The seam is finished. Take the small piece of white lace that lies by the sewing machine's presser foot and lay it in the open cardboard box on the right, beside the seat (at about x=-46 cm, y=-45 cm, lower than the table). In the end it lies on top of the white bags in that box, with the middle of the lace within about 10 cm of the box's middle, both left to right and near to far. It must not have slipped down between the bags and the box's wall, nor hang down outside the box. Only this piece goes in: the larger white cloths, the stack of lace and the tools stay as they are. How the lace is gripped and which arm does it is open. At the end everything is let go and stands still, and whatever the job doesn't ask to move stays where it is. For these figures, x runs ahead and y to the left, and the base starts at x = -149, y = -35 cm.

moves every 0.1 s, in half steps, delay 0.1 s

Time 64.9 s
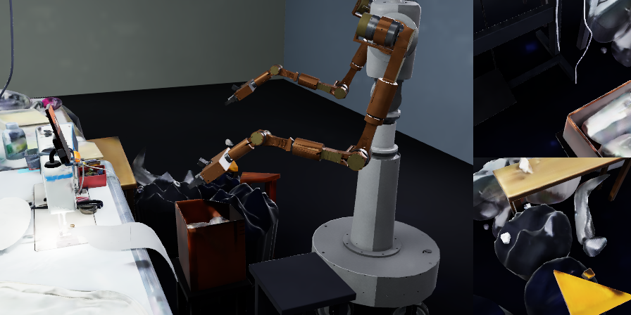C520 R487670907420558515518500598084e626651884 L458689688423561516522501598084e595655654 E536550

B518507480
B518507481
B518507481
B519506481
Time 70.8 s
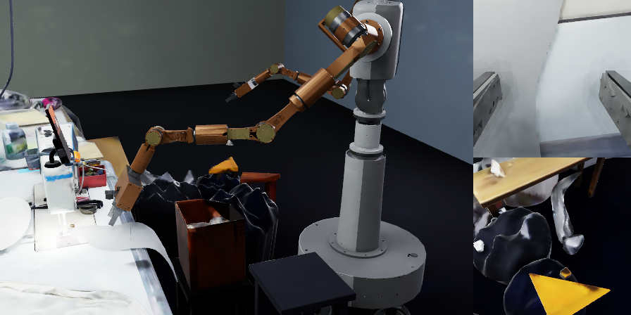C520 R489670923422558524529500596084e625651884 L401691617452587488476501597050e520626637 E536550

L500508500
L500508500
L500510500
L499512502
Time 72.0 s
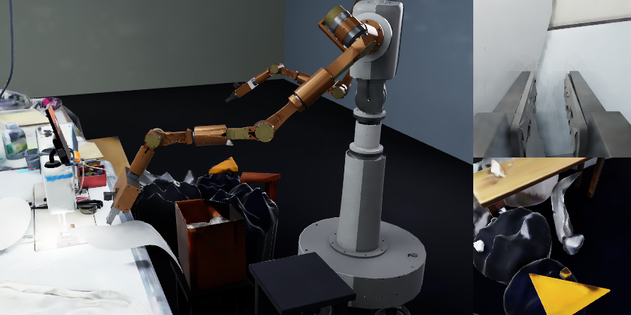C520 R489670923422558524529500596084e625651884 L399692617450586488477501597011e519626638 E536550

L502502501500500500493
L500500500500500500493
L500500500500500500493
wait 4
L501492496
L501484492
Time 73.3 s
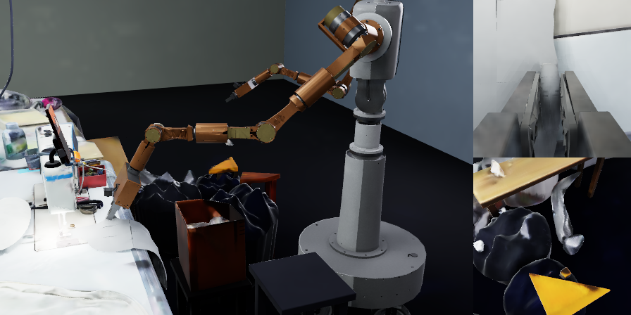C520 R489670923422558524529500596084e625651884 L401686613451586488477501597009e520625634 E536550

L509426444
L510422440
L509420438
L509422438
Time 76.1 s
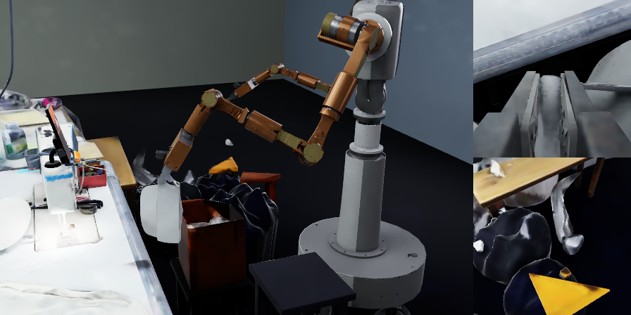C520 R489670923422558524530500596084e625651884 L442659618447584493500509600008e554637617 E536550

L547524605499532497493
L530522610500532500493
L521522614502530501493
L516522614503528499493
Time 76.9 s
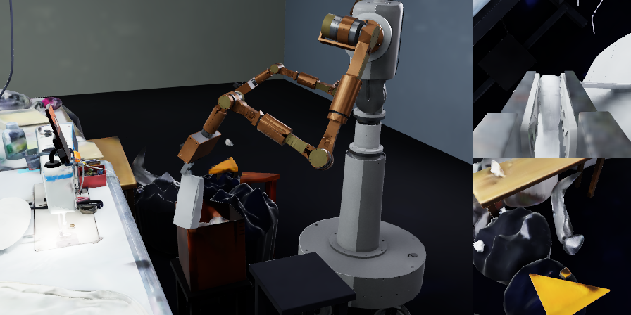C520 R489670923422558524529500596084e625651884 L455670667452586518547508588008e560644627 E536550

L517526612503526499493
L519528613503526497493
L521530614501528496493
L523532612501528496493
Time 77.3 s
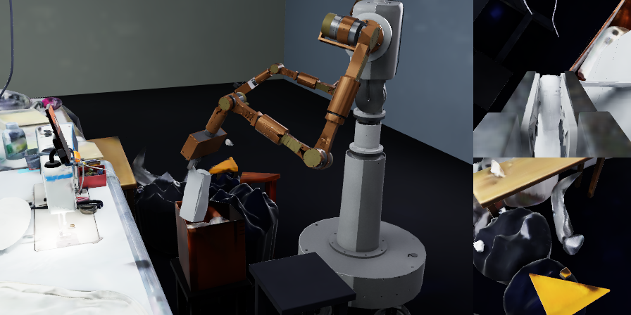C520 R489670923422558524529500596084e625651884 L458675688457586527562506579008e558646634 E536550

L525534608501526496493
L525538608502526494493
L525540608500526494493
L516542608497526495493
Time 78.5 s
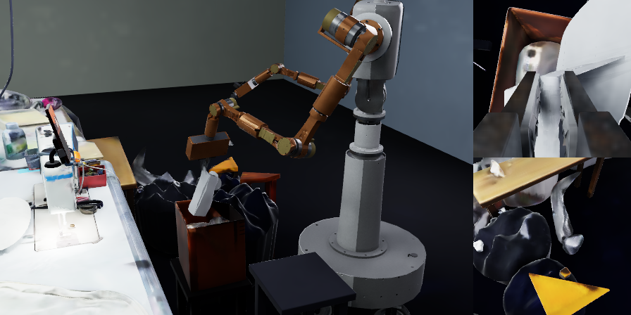C520 R490670923422558524530500596084e625651884 L465696740481591536589501545008e542646661 E536550

hold
hold
hold
hold
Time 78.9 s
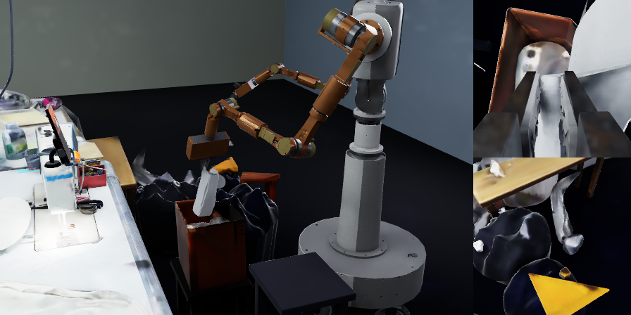C520 R490670923422558524530500596084e625651884 L465696740481591536589501545008e542646662 E536550

hold
hold
hold
hold
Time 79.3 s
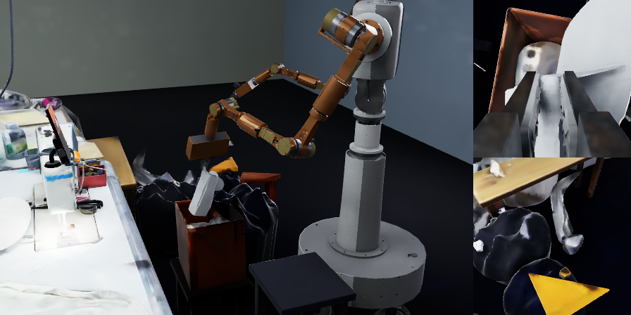C520 R490670923422558524530500596084e625651884 L465696740481591536589501545008e542646662 E536550

hold
L501526498
L499552496
L498572493
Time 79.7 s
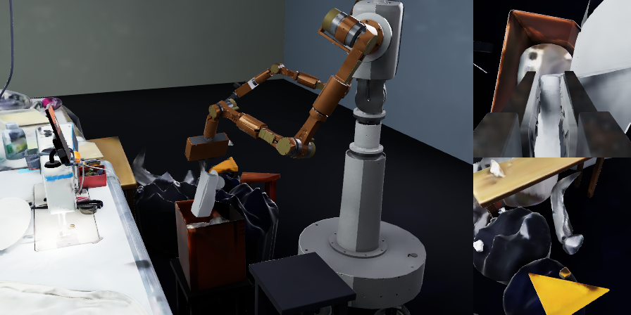C520 R490670923422558524530500596084e625651884 L464699740480591536589501545008e542647662 E536550

L500584494501498498493
L502586492
L504584495
L511574499503498497493
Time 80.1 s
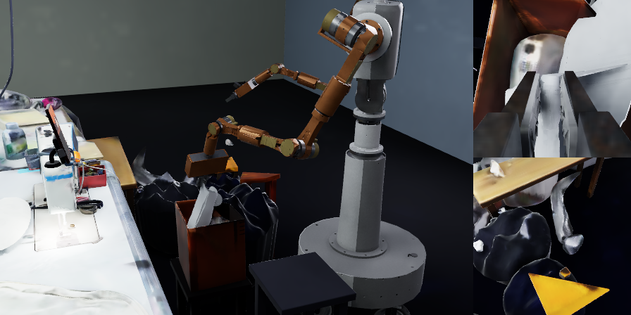C520 R490670923422558524530500596084e625651884 L464716739481591536589501545008e545648663 E536550

L518564503504498493493
L525556508505500489493
L527548513506500487493
L529546513508500488493
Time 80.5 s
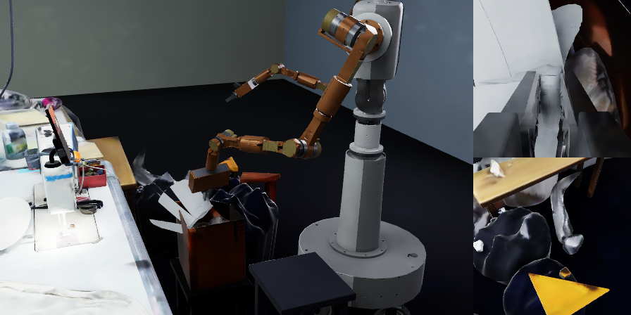C520 R490670923422558524530500596084e625651884 L470731739488591539589493546008e547649665 E536550

L527544513508500488493
L522540509505500489493
L518534510504500493493
L516536509502500494493
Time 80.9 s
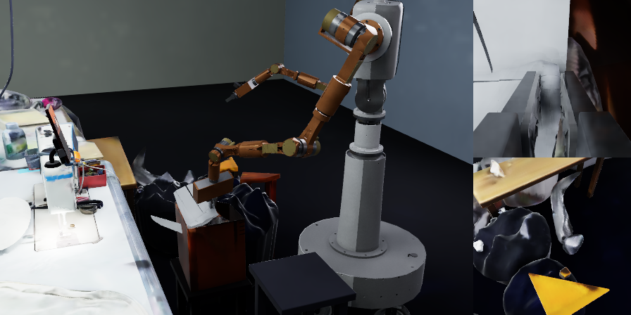C520 R490670923422558524530500596084e625651884 L474739741494590543588485545008e547649668 E536550

L517536507502500494493
L514534509504500493493
L515536507504500493493
L512536508504500495493
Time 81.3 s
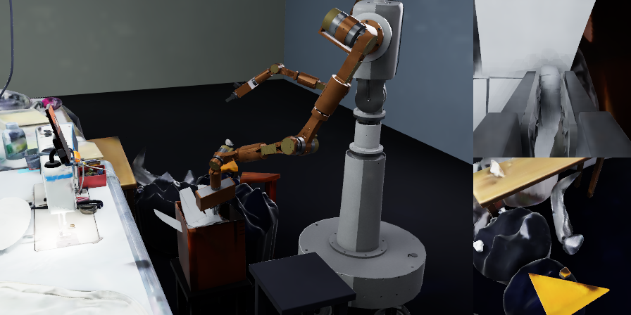C520 R490670923422558524530500596084e625651884 L477747743498589545587480544008e546649672 E536550

L514536509504500495493
L508518507
L501504504
hold
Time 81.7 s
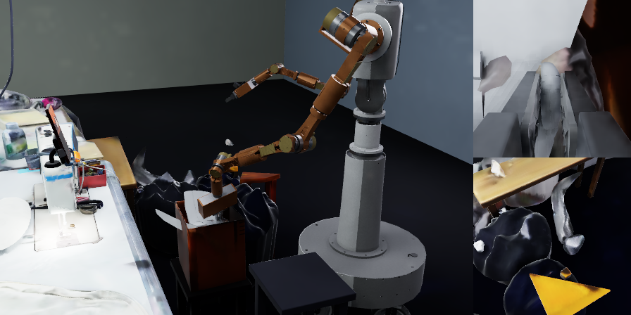C520 R489670923422558524529500596084e624651884 L480753742501589546586476545008e545648675 E536550

hold
hold
hold
L500498500500500500520
L500498500500500500520
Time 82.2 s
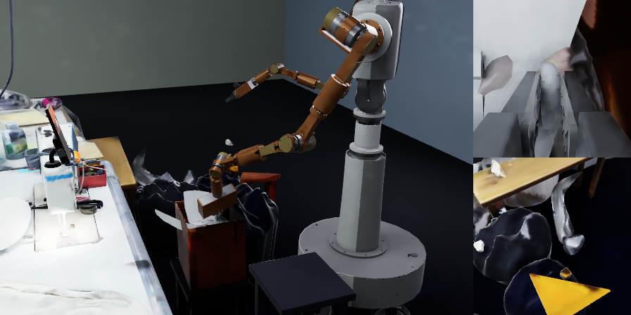C520 R489670923422558524529500596084e624651884 L480753743501589546586476544014e545648675 E536550

L500500500500500500509
hold
hold
hold
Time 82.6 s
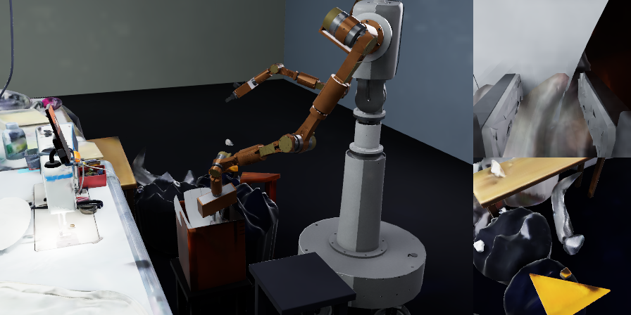C520 R489670923422558524529500596084e624651884 L479752743500588547587476544028e545648675 E536550

L501488498
L499474496
L499448489
L496428480
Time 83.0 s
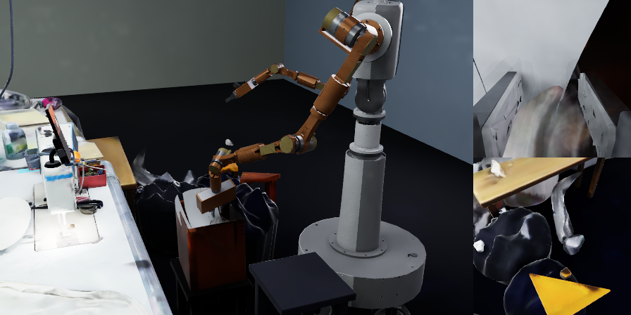C520 R489670923422558524529500596084e625651884 L478747744500588548587476544028e546648672 E536550

L496408474
L496394474
L496396474
L496400474
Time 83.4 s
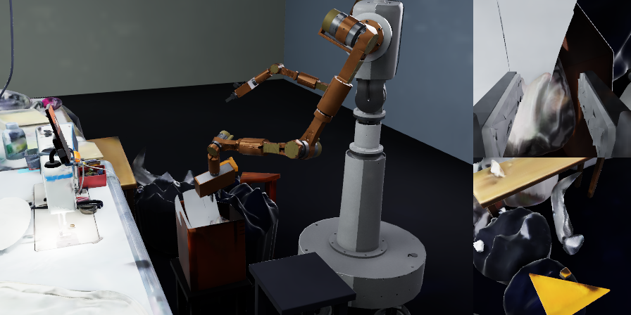C520 R489670923422558524529500596084e625651884 L477726740500588548587476544028e548649663 E536550

L496424480
L497446484
L499474491
L499494497
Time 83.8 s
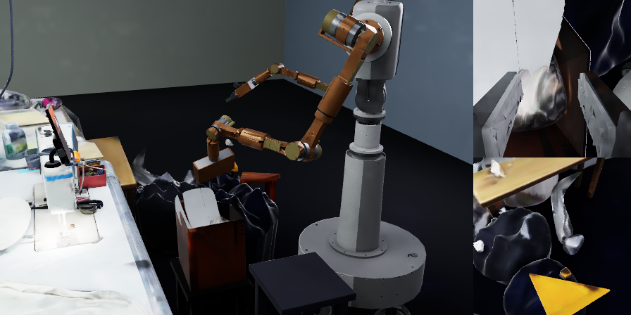C520 R489670923422558524529500596084e625651884 L477712736500588547587477544028e548649658 E536550

hold
hold
hold
hold
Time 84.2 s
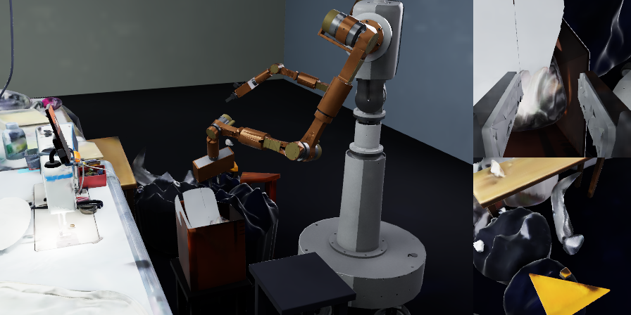C520 R489670923422558524529500596084e625651884 L477711736499588547587477544028e548648657 E536550

hold
hold
hold
hold
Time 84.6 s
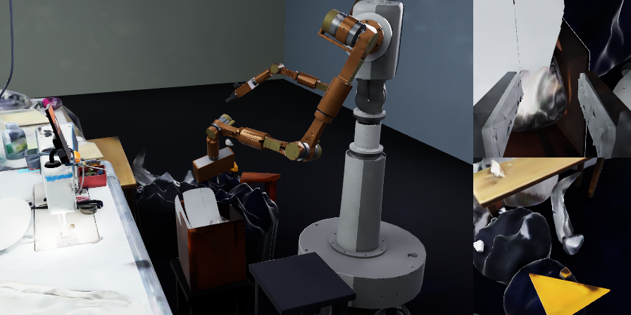C520 R489670923422558524529500596084e625651884 L477711736499588547587477544028e548648657 E536550

hold
hold
hold
hold
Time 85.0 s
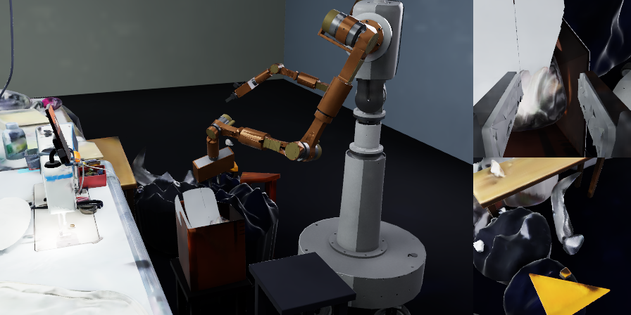C520 R489670923422558524529500596084e625651884 L477711736499588547587477544028e548648657 E536550

done
